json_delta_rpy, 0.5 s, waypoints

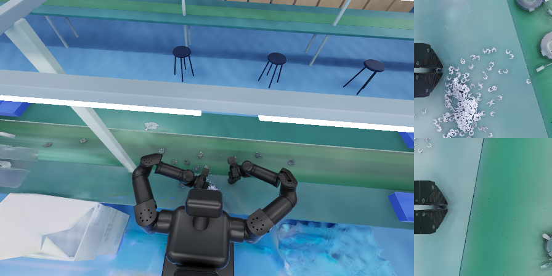R 364 -203 14, 0 0 -100, 20 -98 0, 6. L 272 15 14, 0 -1 -100, -29 -96 0, 6. Camera -81 -11 1339, 53 2 -85, 8 -100 3

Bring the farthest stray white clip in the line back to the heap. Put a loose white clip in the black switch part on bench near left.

{"right": {"position": {"x": -1.5, "y": 3.0, "z": 11.3}, "rotation": {"roll": 0.0, "pitch": 0.0, "yaw": -0.3}, "grip": 0.00}, "left": {"position": {"x": -0.2, "y": 2.6, "z": 12.3}, "rotation": {"roll": 0.0, "pitch": 0.0, "yaw": 1.0}, "grip": 0.00}}
